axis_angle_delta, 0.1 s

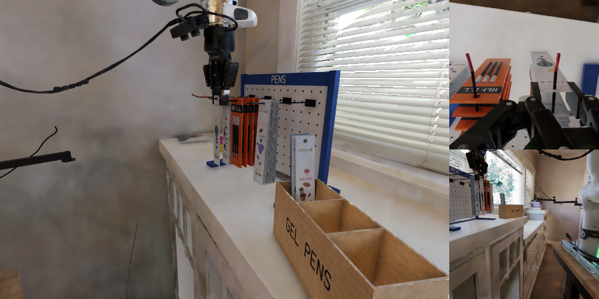R 585 7 225, -1 -1 -100, 22 98 -1, 33. Camera 163 -463 272, 66 70 -27, 73 -68 0

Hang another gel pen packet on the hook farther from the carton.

position: 0.0 0.0 0.0; rotation: 0.00 -0.02 1.00 0.2; gripper: 4.9
